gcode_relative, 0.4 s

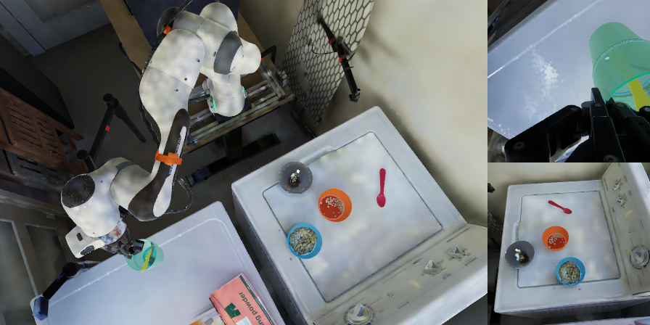R 461 -547 219, 29 -16 -94, 57 82 4, 5. Camera 636 -267 1158, -26 14 -95, 48 88 0

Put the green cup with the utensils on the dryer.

G91 G1 X-11.8 Y-68.8 Z-38.2 A0.2 B-0.4 C-7.4 S0.0
